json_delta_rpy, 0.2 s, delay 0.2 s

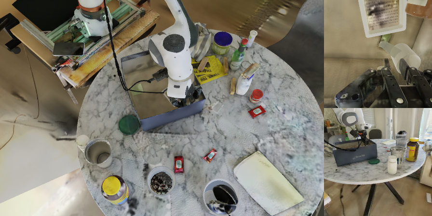R 635 -74 53, 24 5 -97, 36 92 14, 25. Camera 871 -514 985, -30 34 -89, 75 66 0

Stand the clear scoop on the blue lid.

{"arm": {"position": {"x": -5.4, "y": -0.3, "z": 13.3}, "rotation": {"roll": -0.6, "pitch": 0.0, "yaw": 0.0}, "grip": 0.01}}
